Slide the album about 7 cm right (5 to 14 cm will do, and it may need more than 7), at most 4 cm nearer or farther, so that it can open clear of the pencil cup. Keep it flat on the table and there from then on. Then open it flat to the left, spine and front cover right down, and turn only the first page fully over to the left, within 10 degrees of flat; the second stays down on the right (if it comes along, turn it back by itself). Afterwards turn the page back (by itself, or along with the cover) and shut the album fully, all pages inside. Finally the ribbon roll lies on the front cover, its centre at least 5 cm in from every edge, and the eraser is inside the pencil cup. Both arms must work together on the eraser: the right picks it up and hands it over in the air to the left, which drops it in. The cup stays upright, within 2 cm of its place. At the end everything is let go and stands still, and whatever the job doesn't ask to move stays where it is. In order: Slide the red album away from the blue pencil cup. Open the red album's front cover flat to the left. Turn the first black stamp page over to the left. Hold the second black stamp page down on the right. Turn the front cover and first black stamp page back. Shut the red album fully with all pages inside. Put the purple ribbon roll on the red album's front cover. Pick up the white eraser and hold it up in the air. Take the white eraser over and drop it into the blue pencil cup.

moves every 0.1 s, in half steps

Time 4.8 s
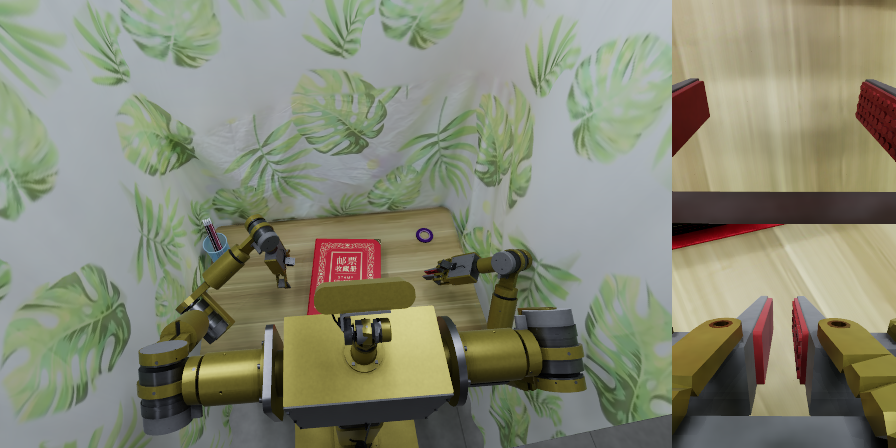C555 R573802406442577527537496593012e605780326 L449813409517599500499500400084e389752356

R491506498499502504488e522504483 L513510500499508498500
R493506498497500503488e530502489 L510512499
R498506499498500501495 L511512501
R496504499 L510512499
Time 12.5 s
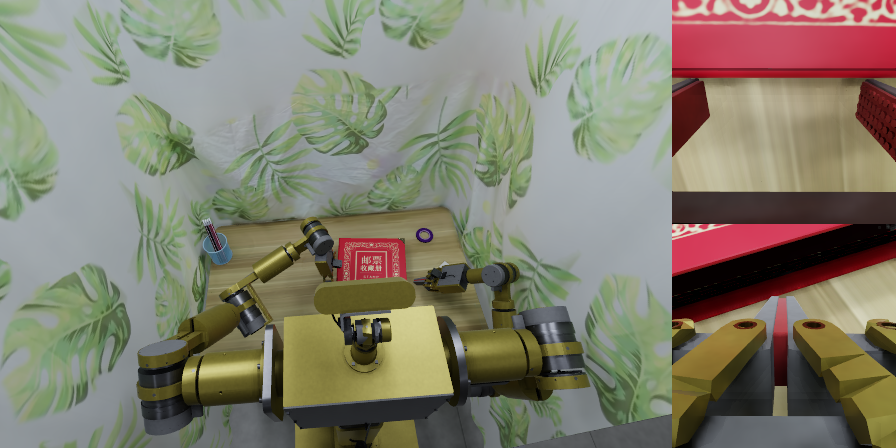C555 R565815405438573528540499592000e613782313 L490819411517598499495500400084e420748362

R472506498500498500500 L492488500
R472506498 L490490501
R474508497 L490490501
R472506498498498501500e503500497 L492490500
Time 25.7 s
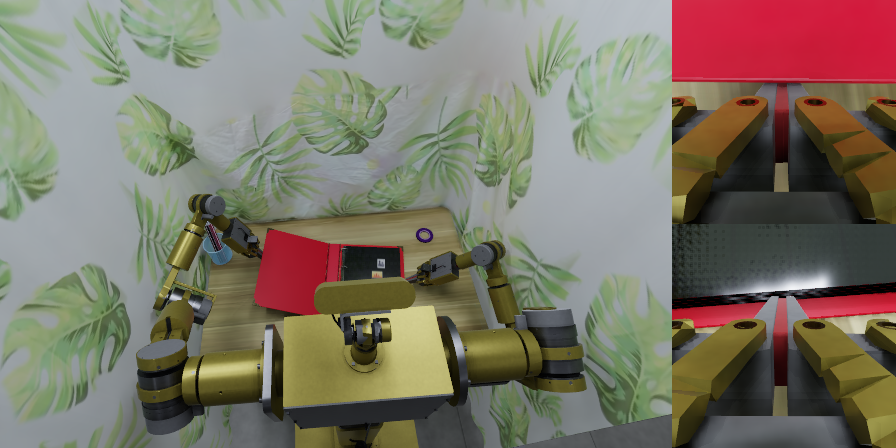C555 R559817407437577509514500599000e623778330 L422807428541591498495500400000e375742357

R502506499 L498506501501500502500
R502504499 L498504501
R502504499 L498504499
R500504500e491502498 L500504500
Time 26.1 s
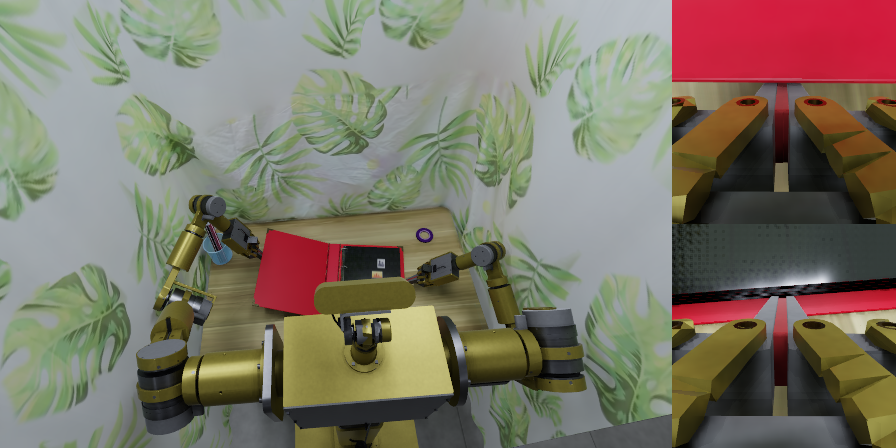C555 R560818407437577509514499599000e623778330 L422808428540592499495500400000e375742357

R500504500e489502499 L498504501
R500504500 L498504499
R502504499 L498506499
R502504499 L498506501
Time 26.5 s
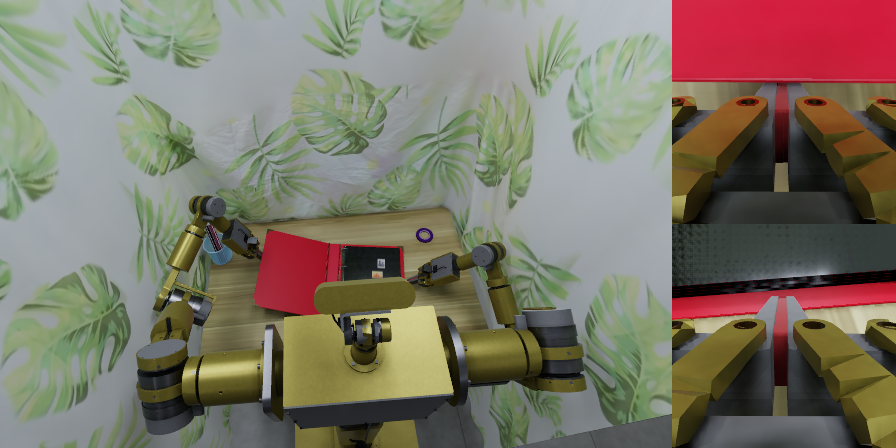C555 R561819407437577509514499599000e623778329 L422809428540592499495501400000e375743356

R500504500 L498504501501500502500
hold
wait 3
R500502500
R498504501
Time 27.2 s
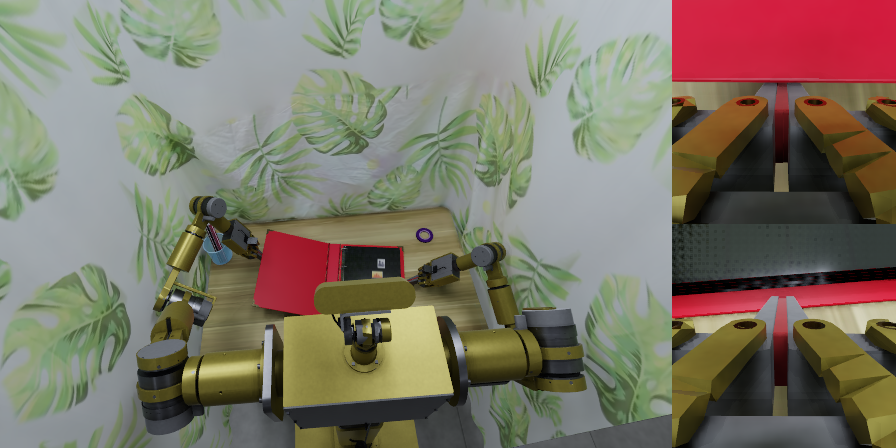C555 R561820407437577509514499599000e623778329 L421810428540592499495501400000e375743356

R496504499
R496504499
R498504499
R498502499
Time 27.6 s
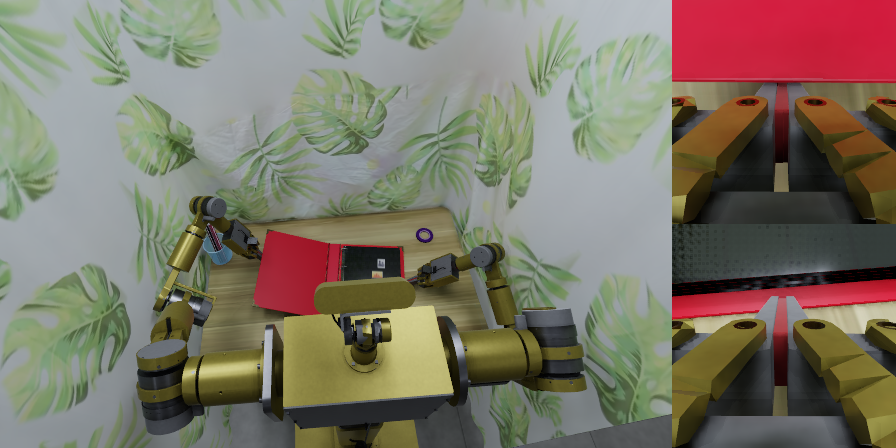C555 R560820407437577509514500599000e622778329 L421810428540592499495501400000e375743356

hold
R498502501
R500506500
R500506500
R500504500
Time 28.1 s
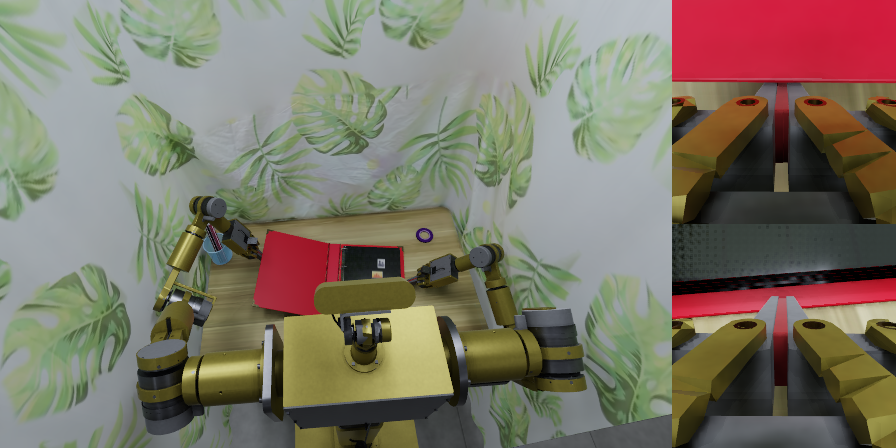C555 R560821407437577509514500599000e622779328 L421810428540592499495501400000e375743356

R500504500
R500506500
R500506500
R499504498
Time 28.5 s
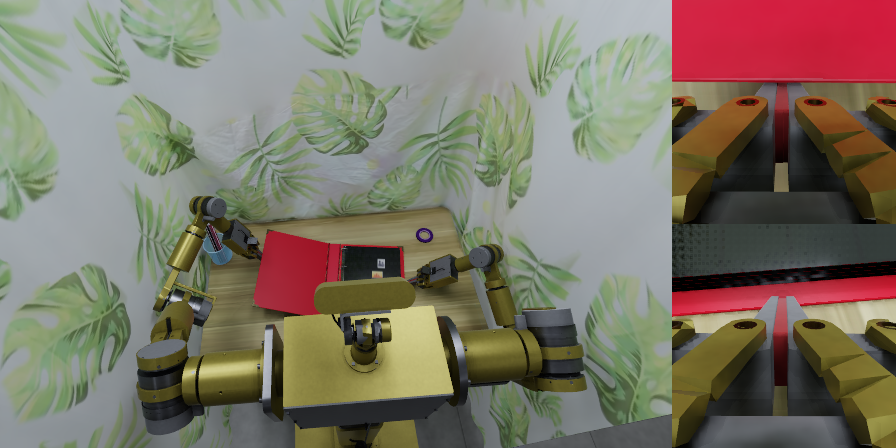C555 R560822407437577509514500599000e622779328 L421810428540592499495501400000e375743356

R499504498
R500506500
R500506500
R500500500
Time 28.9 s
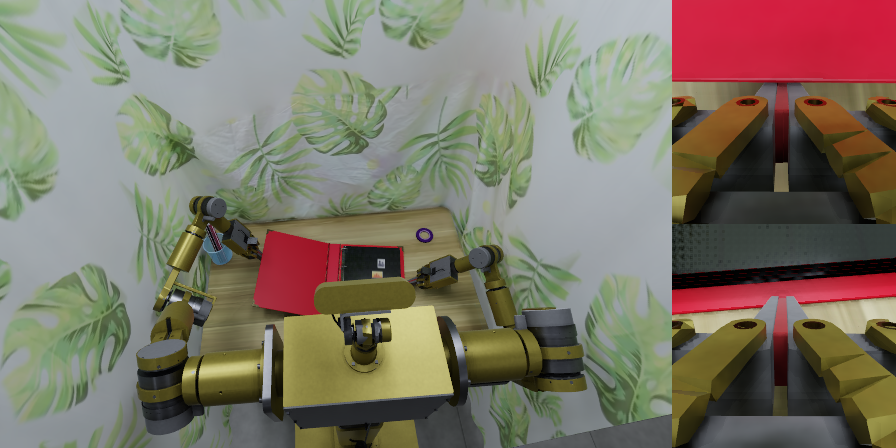C555 R560823407437577510514499599000e622779328 L421810428540592499495501400000e375743356

R500500500
R500500500
R502498499
hold
hold
R499502498
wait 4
L499506496499500502500
L498512492
L500508494
L499508496501498502500
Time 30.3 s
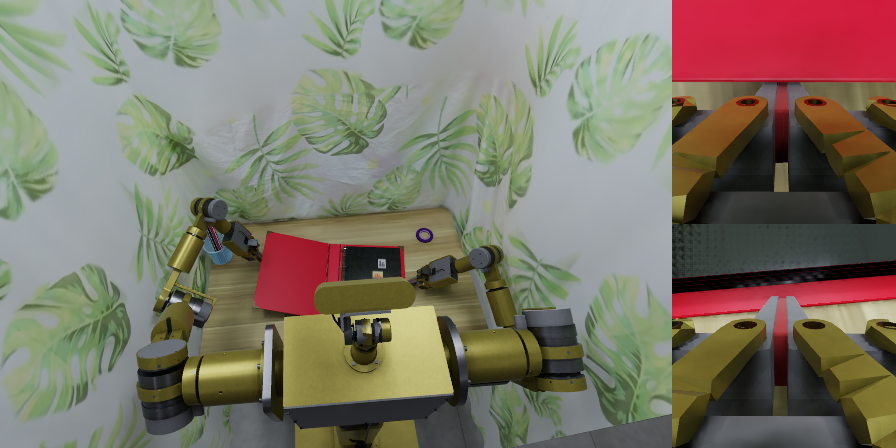C555 R560823407437577510514499599000e622779327 L421811427538592499496500400000e374744356

L496512499
L498512499
L498510501
L498510501
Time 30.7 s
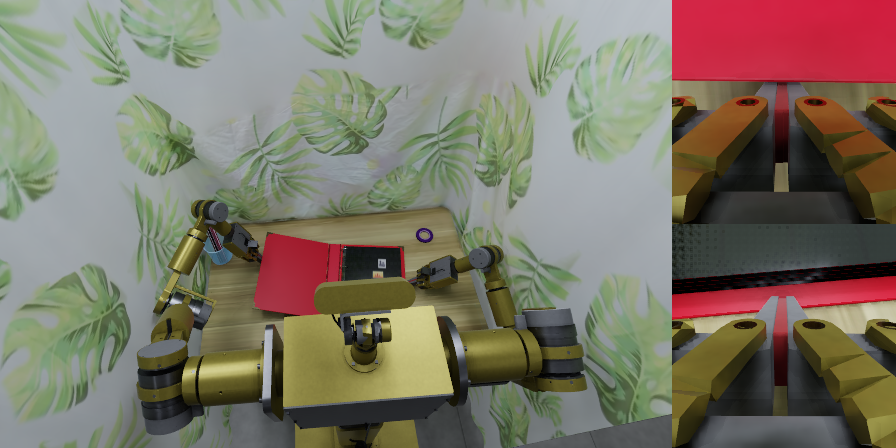C555 R560823407437577510514499599000e622779327 L420814427538593499496501400000e374745355

L498508499
L498508499
L498508501
L498506501
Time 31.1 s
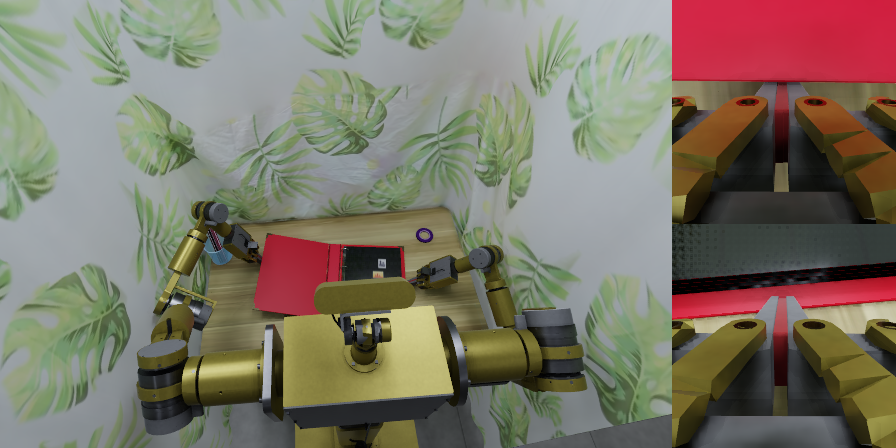C555 R560823407437577510514499599000e622779327 L420815427538593499496500400000e374745355

L500506500
L500506500
L498506501
L498504501
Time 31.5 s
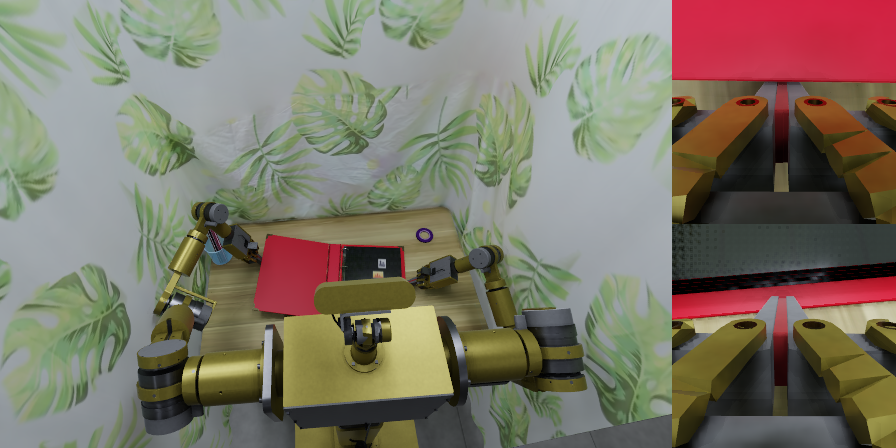C555 R560823407437577510514499599000e622779327 L419817427538593499496500400000e374745355

L499502498
L500504500
L500506500
L500504500
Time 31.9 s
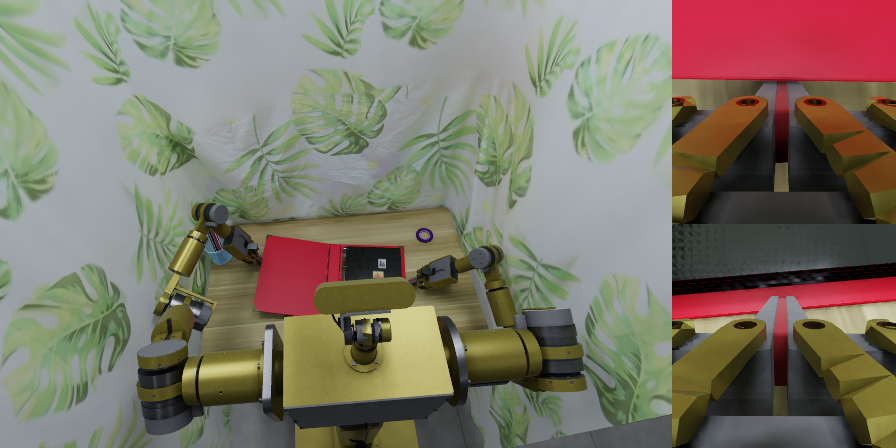C555 R560823407437577510514499599000e622779327 L419818427538593499496500400000e374746354

L500504500
L500504500
L500504500
L500506500
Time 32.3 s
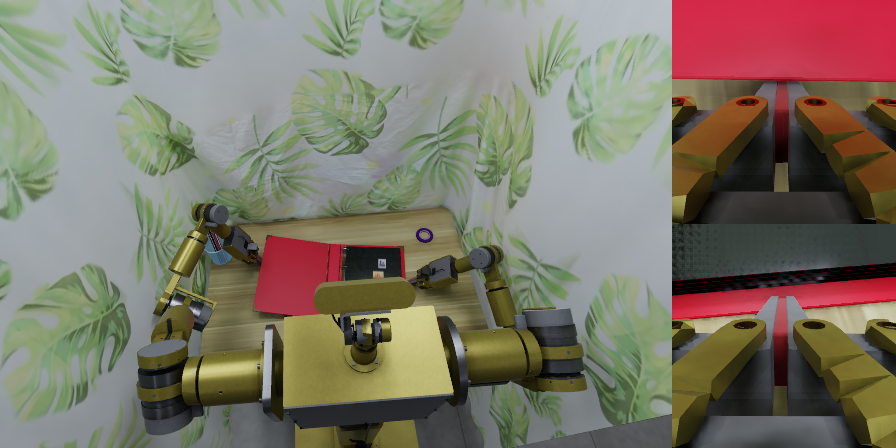C555 R560823407437577510514499599000e622779327 L419818427538593499496500400000e374746354

L500506500
hold
hold
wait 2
L498502501
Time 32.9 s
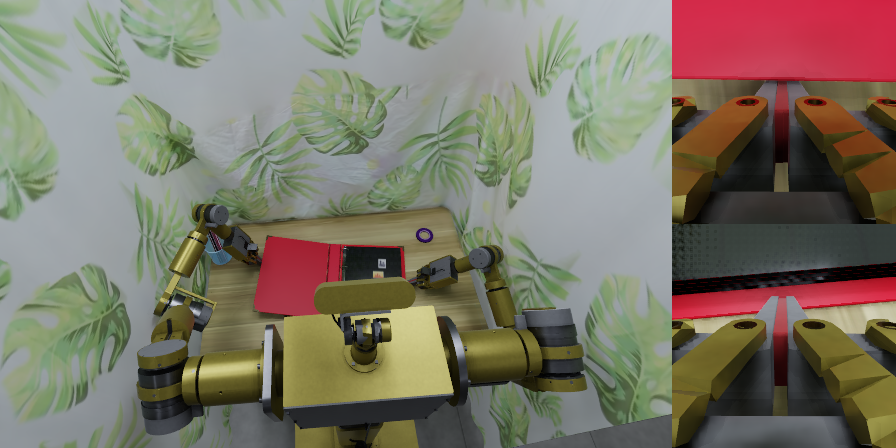C555 R560823407437577510514499599000e622779327 L419819427538593499496500400000e374746354

L498504499
L500504500
L500504500
L500504500
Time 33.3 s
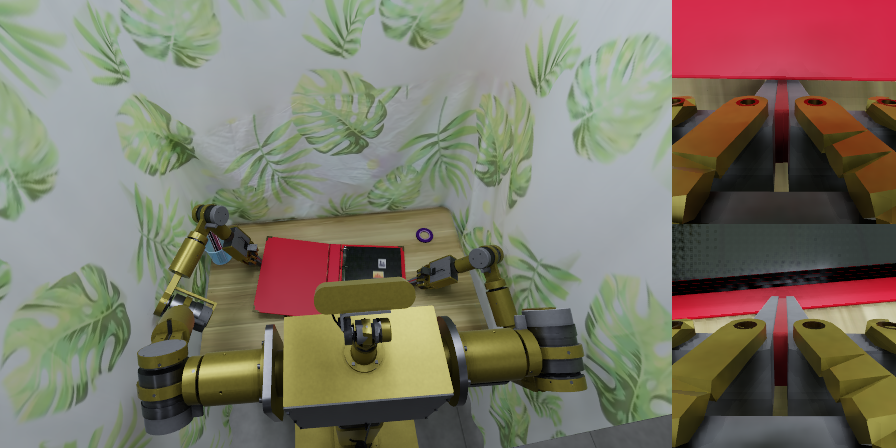C555 R560823407437577510514499599000e622779327 L418820427538593499497500400000e374746354

L498506501
L498506501
L498504501
L500504500
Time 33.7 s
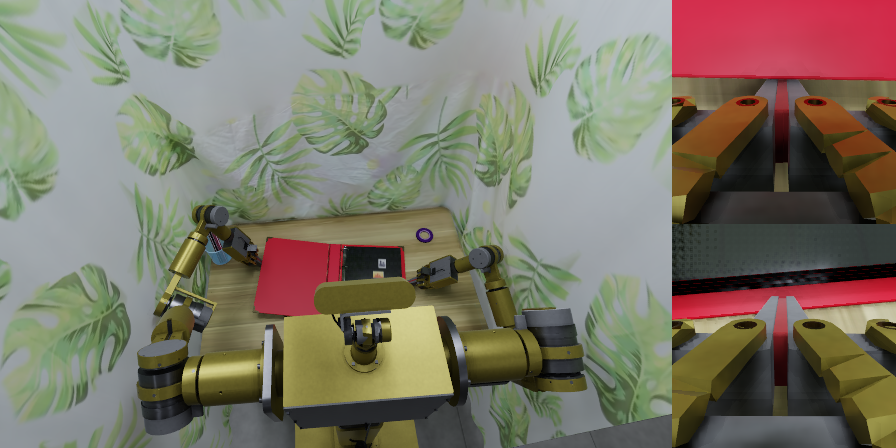C555 R560823407437577510514499599000e622779327 L418821427538593499497500400000e374746354

L500504500
L500506500
L500506500
L500504500
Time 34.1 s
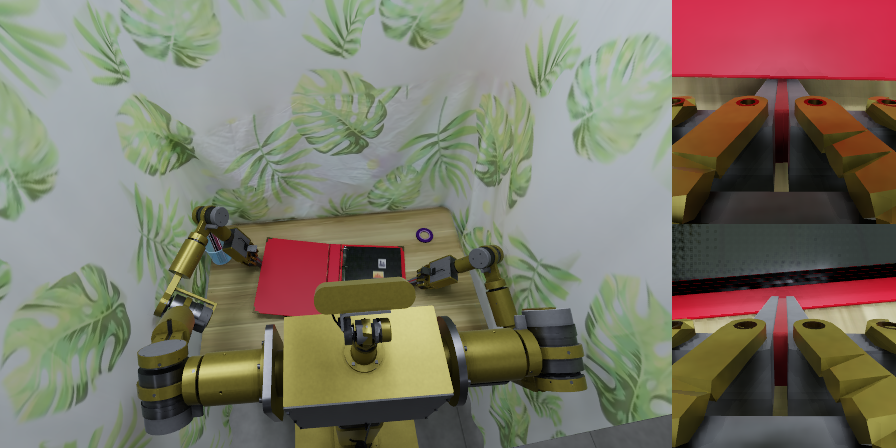C555 R560823407437577510514499599000e622779327 L418822427538593499497500400000e374746354

L498504499
L498506499
hold
L500502500
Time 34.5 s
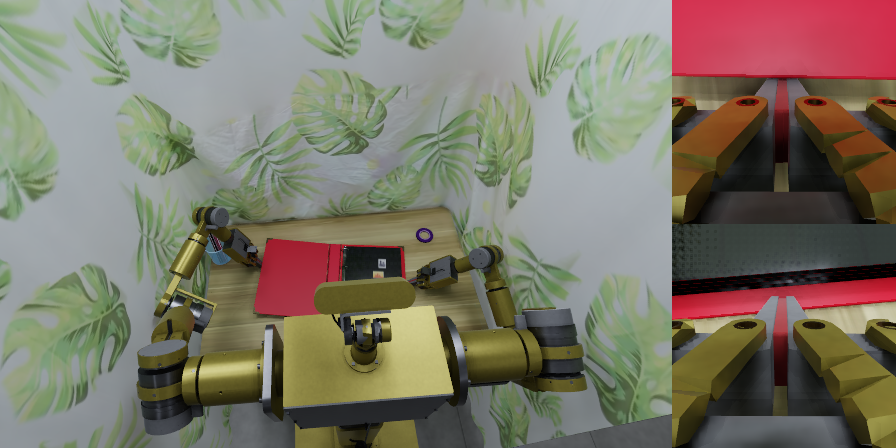C555 R560823407437577510514499599000e622779327 L417823427537593499497500400000e374747354

L500504500
L500506500
L500504500
L500504500
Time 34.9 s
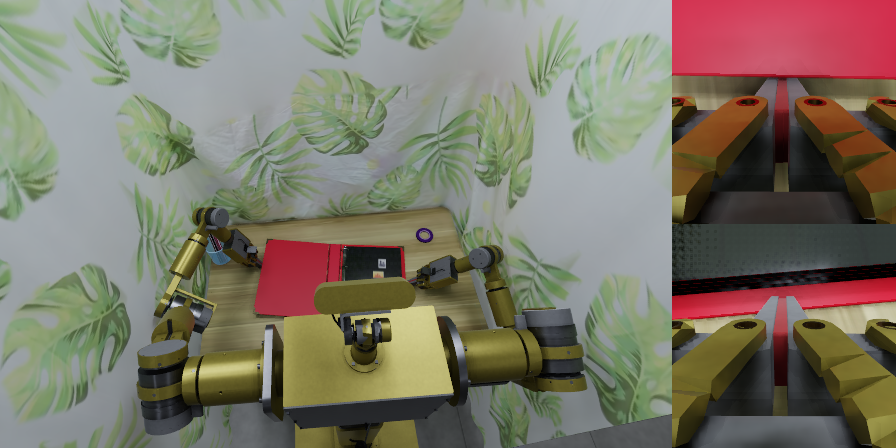C555 R560823407437577510514499599000e622779327 L417824427537593499497500400000e374747353

L500506500
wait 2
L500500500
L499498498
L499498498
hold
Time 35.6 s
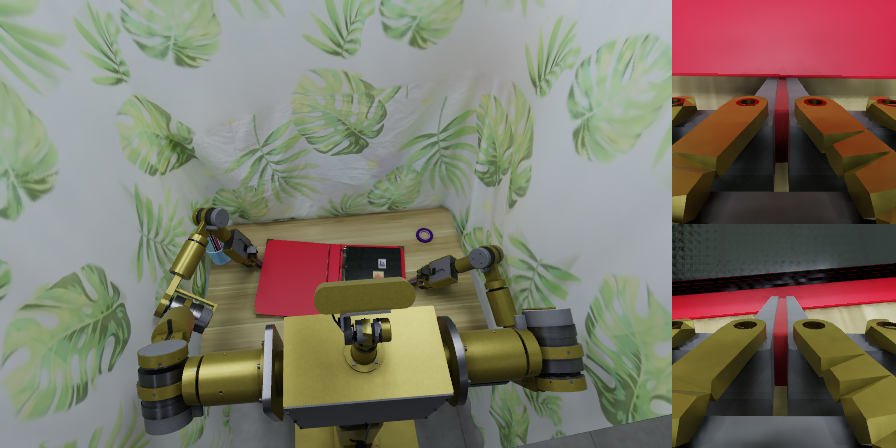C555 R560823407437577510514499599000e622779327 L417824427537593499497501400000e374747353

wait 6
R496494501
R492488502500502500500
R492492502
R494498500
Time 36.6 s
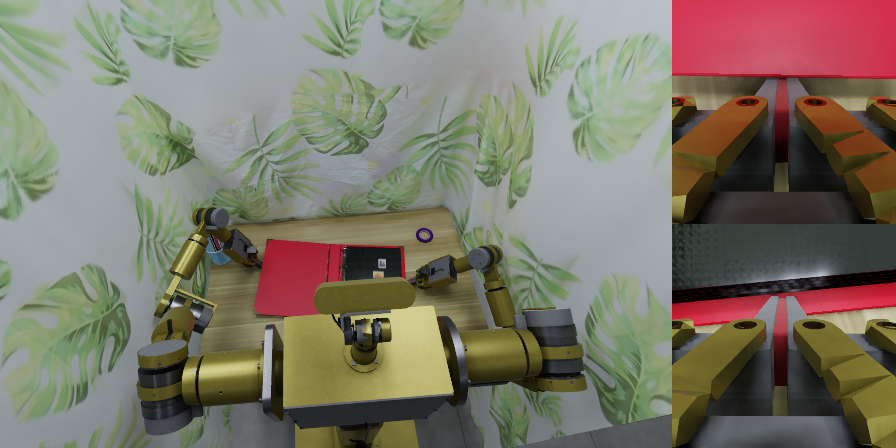C555 R559822407437577510515500599000e621779327 L417824427537593499497501400000e374747353

R496500499
R496500501
R496500501
R494500500
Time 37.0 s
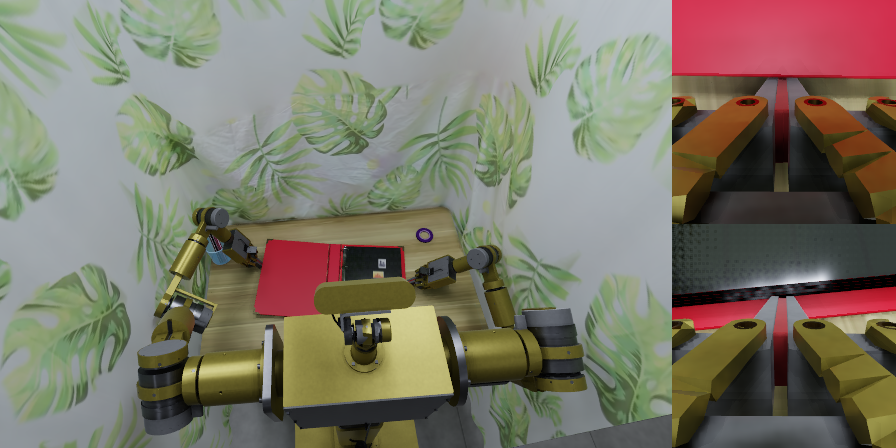C555 R558822407437577510515500599000e621779327 L417824427537593499497501400000e374747353

hold
hold
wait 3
R497498503
R493496506
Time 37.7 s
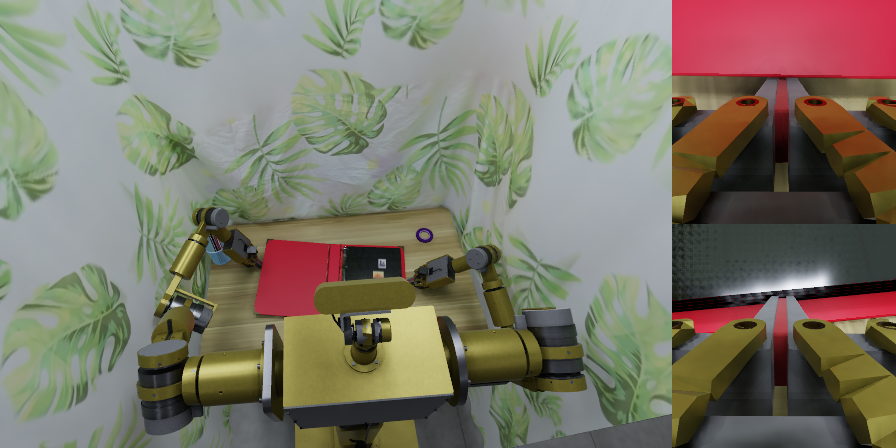C555 R557822407437577510515500599000e621779328 L417824427537593499497501400000e374747353

R493496506
R493496504
R497490503
R498486501
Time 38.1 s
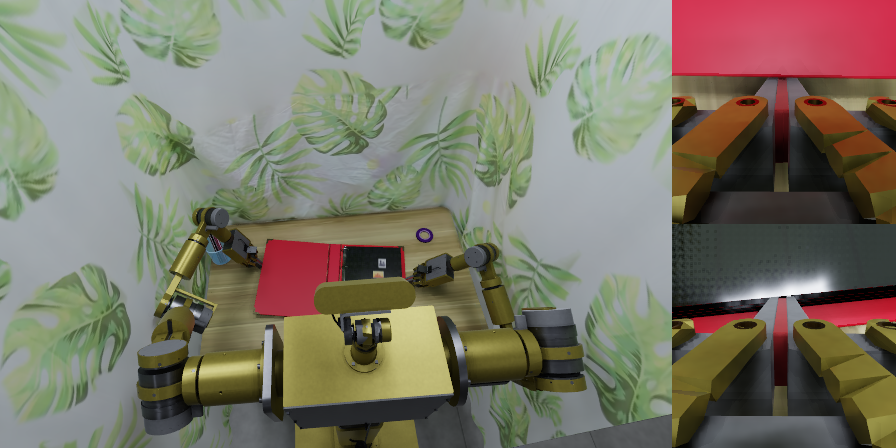C555 R557821408438578510515500599000e620779329 L417824427537593499497501400000e374747353

R496480501
R496476501
R496468501
R494464502
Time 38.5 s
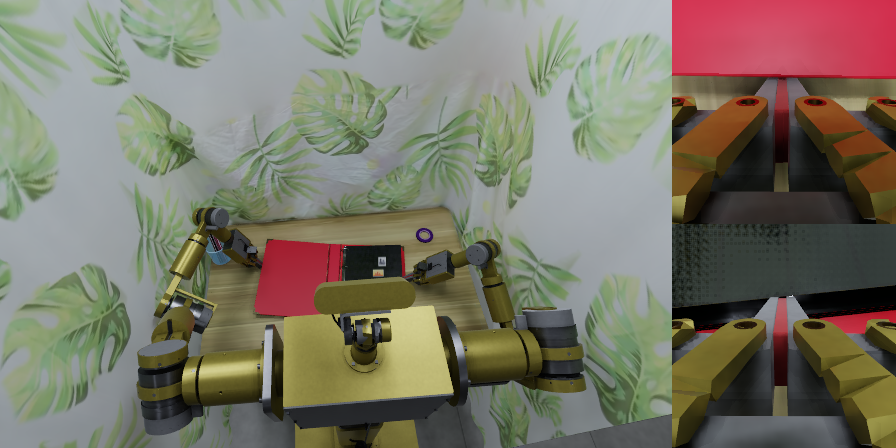C555 R556815408438578510516500599000e619778331 L417824427537593499497501400000e374747353

R496478501
R498494501
hold
hold
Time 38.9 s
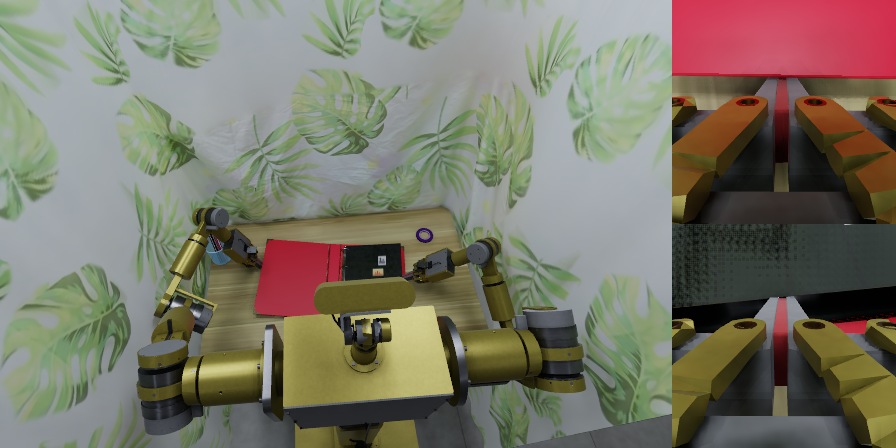C555 R555813408438578510515500599000e619778333 L417824427537593499497501400000e374747353

R494476500
R485454500
R476442503
R470436503501500502500
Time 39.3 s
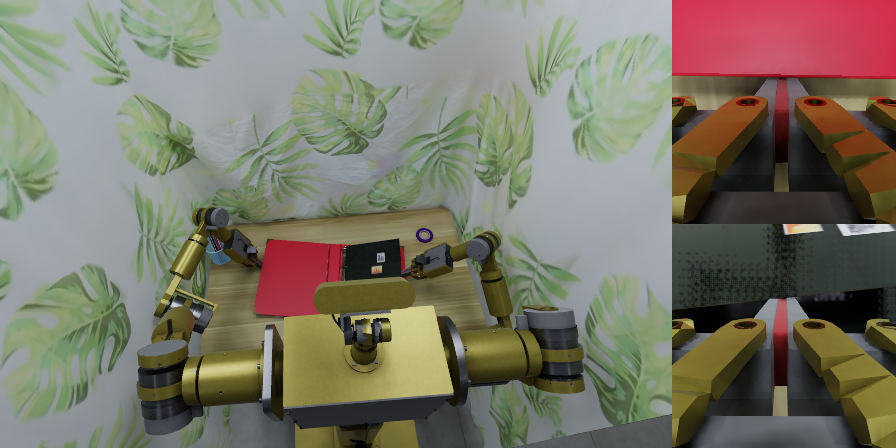C555 R552805408438578510516500599000e617777337 L417824427537593499497501400000e374747353

R457436503502498508500
R447436504503498510500
R440438503501500510500
R435442505502500512500
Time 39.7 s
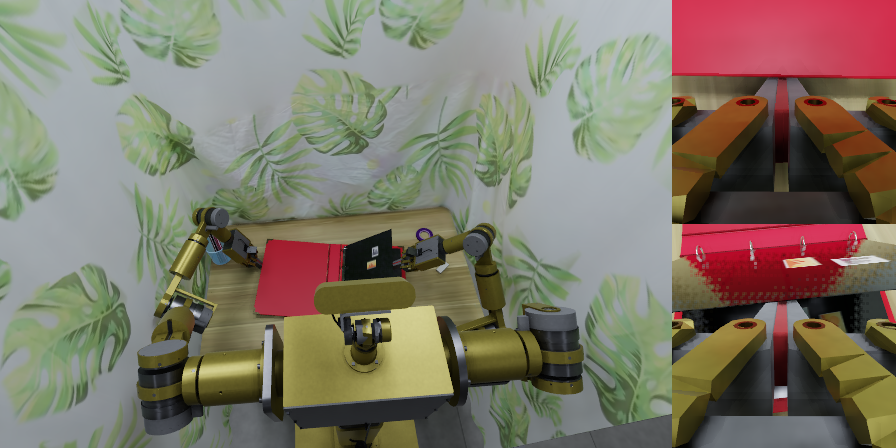C555 R540790409432573510516501599000e610774343 L417824427537593499497501400000e374747353

R430448504503500511500
R428450503503500510500
R448466501502498508500
R469482501
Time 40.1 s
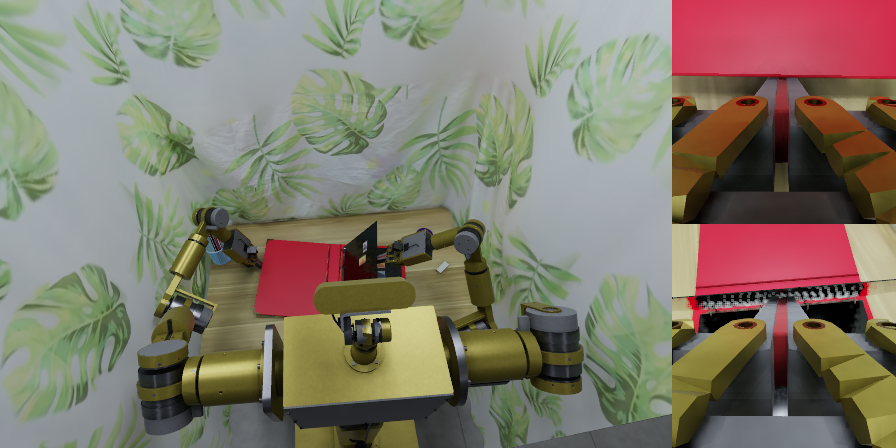C555 R527781409427568511515500599000e603773346 L417824427537593499497501400000e374747353

R475488501499500502500
R475486501499500504500e506496507
R475486501e510498505
R479490500501500502500
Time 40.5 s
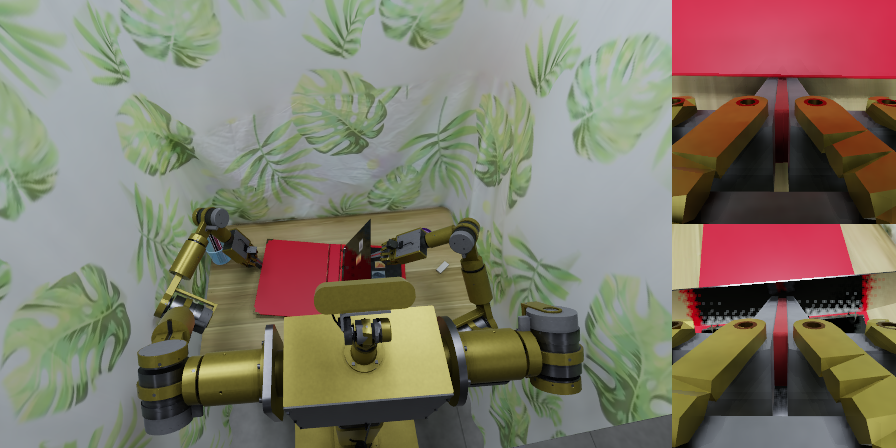C555 R521778409426566511515500599000e602772348 L417824427537593499497501400000e374747353

R484492501
R482494501501500504500
R477492501
R475492499501500504500
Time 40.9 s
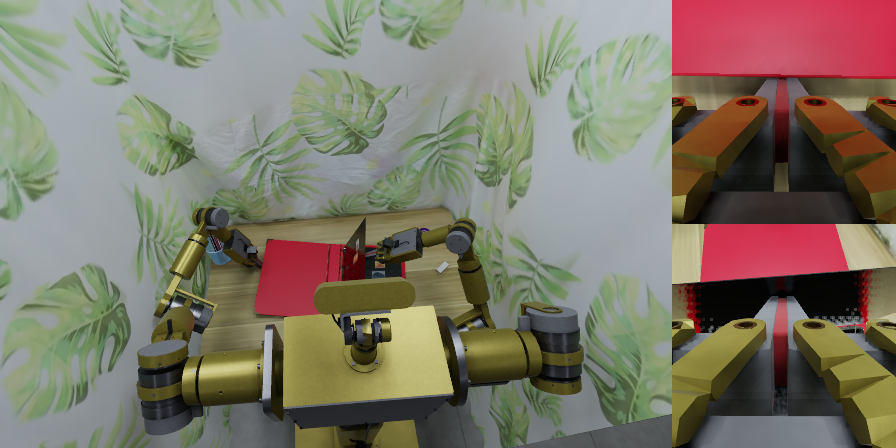C555 R517776410424564512515500599000e601771348 L417824427537593499497501400000e374747353

R473492502e504498505
R473492502501500502500e507496508
R475494499501500504500
R483494499
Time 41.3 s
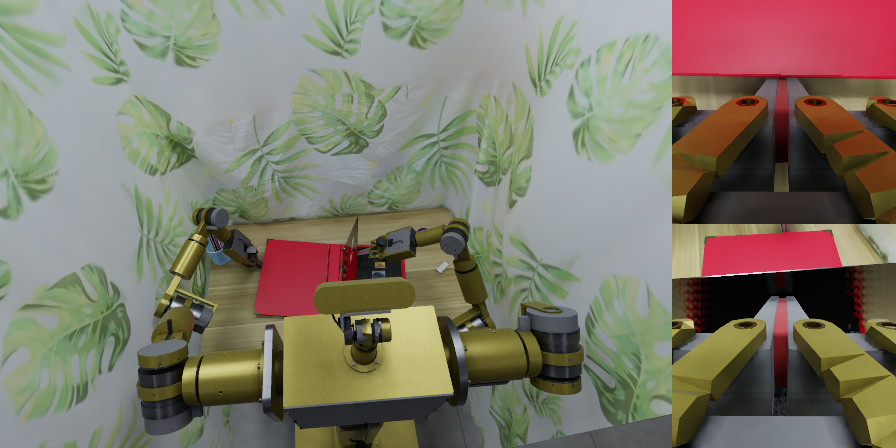C555 R512774410422562512515499599000e601771348 L417824427537593499497501400000e374747353

R482496501
R475498501499500502500
R473496500499500504500
R473498502e505498503
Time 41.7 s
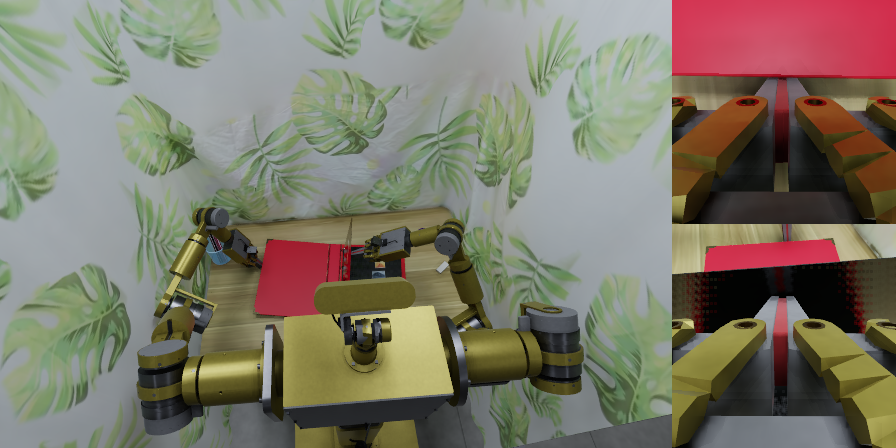C555 R506774410421560512515500599000e598771348 L417824427537593499497501400000e374747353

R475498501501498504500e508498506
R479500500
R482498501
R484500503501500502500
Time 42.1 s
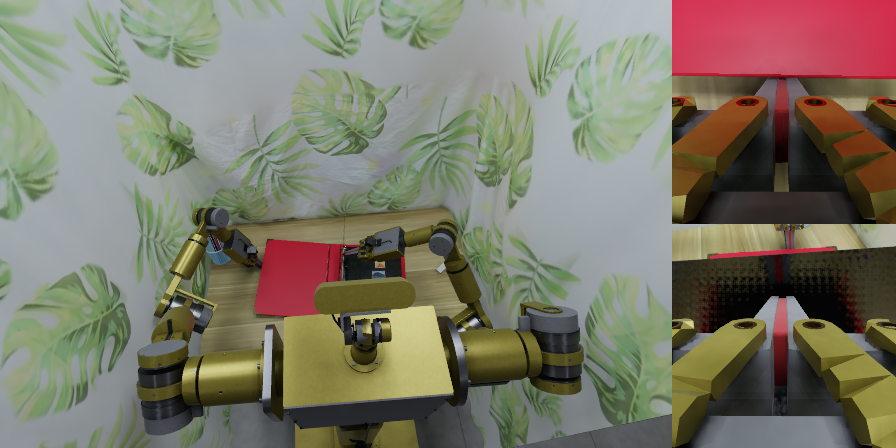C555 R502773411420559512515500599000e598770349 L417824427537593499497501400000e374747353

R484500501
R485502498
R485502500501500502500e511500503
R488500502e516500504
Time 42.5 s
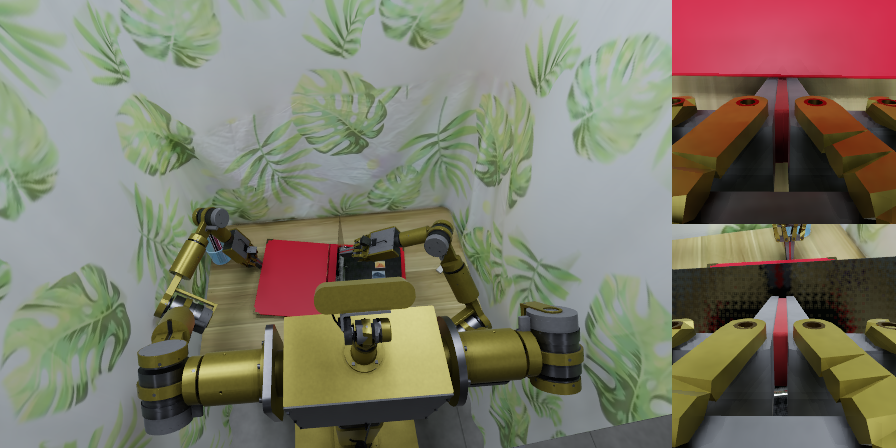C555 R498773411419557512515499599000e597770349 L417824427537593499497501400000e374747353

R492504500
R492502500
R492500500501500502500
R492500500
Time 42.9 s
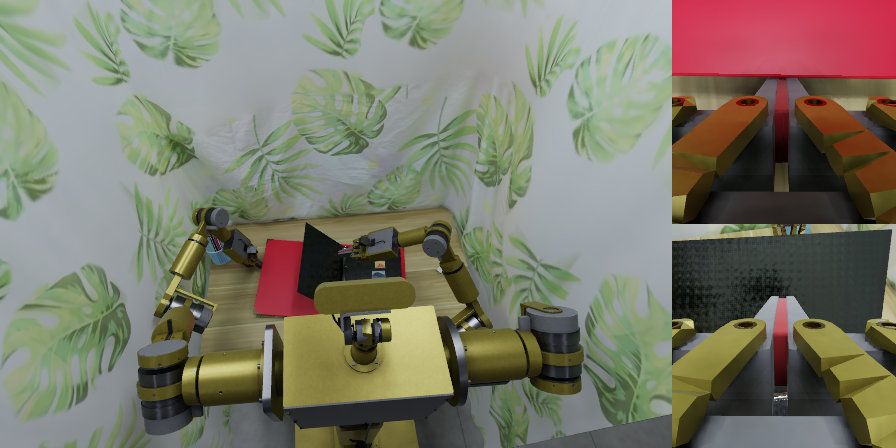C555 R496773411419557512515500599000e598770349 L417824427537593499497501400000e374747353

R492500500
R494500500
R494500500e512498505
R494500500e514500504
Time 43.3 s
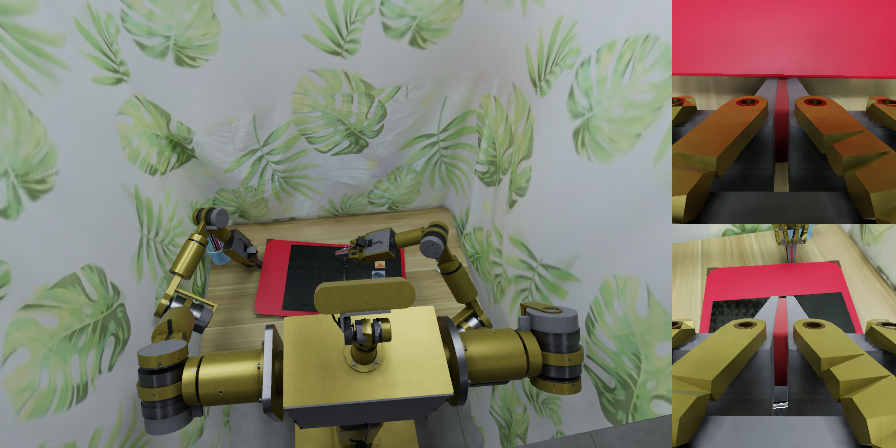C555 R494773410418556512514500599000e598770349 L417824427537593499497501400000e374747353

R498504501
R496502501
R496500501501500502500
R496500501
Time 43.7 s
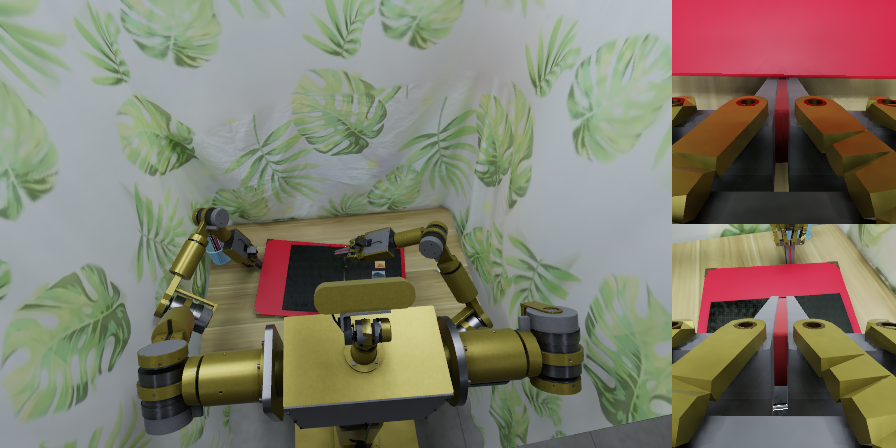C555 R494773411418556513515499599000e598770350 L417824427537593499497501400000e374747353

R496500499
R496500499
R496500501
R496500501
